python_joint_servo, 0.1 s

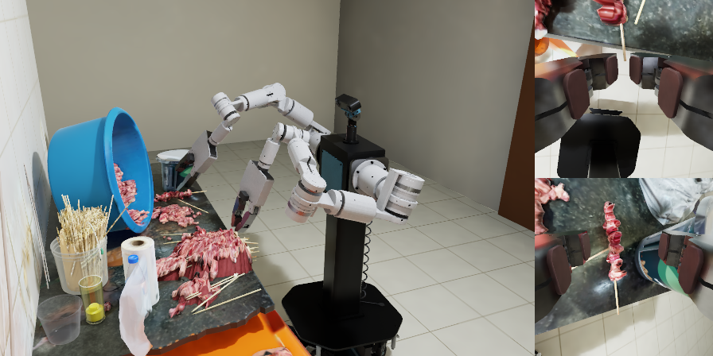R joints 33 100 124 42 -67 77 31, 696 -334 882, 47 -51 -72, -8 -84 54, 101. L joints -19 89 -14 -92 -89 96 -105, 515 55 787, 34 -15 -93, 15 -97 21, 26. Torso joints 10. Base. Head 0 26. Camera 883 1755 1640, -26 -90 -34, -96 28 0
right.servo_j([0.583, 1.747, 2.165, 0.725, -1.161, 1.351, 0.536])
right.gripper.move(0.101)
left.servo_j([-0.334, 1.546, -0.252, -1.607, -1.561, 1.669, -1.824])
left.gripper.move(0.026)
torso.move(0.010)
base.move(0.000, 0.000, 0.000)
head.move(0.000, 0.459)

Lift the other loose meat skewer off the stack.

left.servo_j([-0.328, 1.546, -0.248, -1.610, -1.556, 1.665, -1.824])
left.gripper.move(0.029)
